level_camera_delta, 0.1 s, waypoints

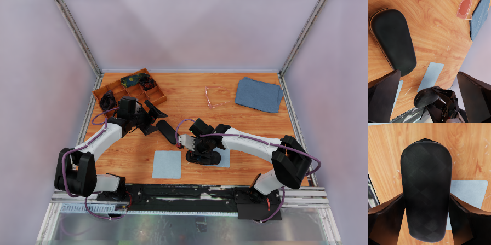R 62 889 341, -38 92 2, 9 2 100, 61. L -133 826 494, 54 65 54, 55 -76 36, 88. Camera 952, -2 86 51, 100 2 0

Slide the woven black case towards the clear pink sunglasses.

R515483549501494503489 L512483504516510474501
